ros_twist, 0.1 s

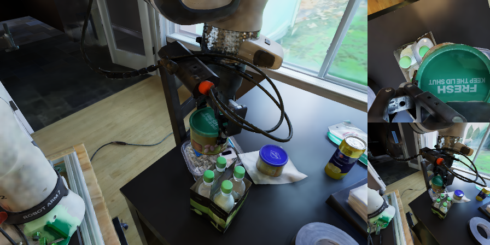R 376 -137 273, -12 2 -99, 11 99 1, 82. Camera 156 -402 593, 38 65 -66, 85 -52 -2

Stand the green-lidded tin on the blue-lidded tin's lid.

twist: {linear: {x: 0.273, y: -0.031, z: -0.035}, angular: {x: 0.00, y: 0.00, z: 0.00}}
gripper: {position: 0.042}
